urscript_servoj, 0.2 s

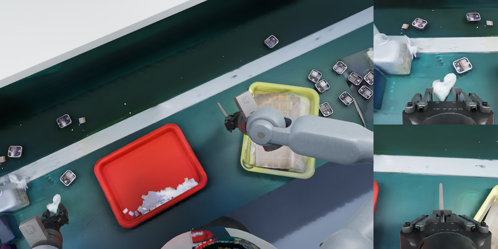R joints 21 37 -76 115 117 -30 46, 458 -133 62, 38 17 -91, 40 -92 -1, 7. L joints 142 -46 -71 -138 -82 24 -34, 229 435 63, 52 19 -83, 34 -94 0, 36. Camera 123 40 1197, 28 -3 -96, -11 -99 0
servoj([0.3586, 0.6396, -1.3304, 2.0062, 2.0337, -0.5209, 0.8031]) # right
rq_move(237) # right
servoj([2.4711, -0.7958, -1.2456, -2.4069, -1.4325, 0.4270, -0.5905]) # left
rq_move(165) # left

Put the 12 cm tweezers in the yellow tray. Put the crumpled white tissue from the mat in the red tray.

servoj([0.3712, 0.6332, -1.3245, 2.0171, 2.0412, -0.5271, 0.8105]) # right
rq_move(255) # right
servoj([2.4865, -0.7959, -1.2703, -2.4263, -1.4470, 0.4286, -0.5965]) # left
rq_move(255) # left
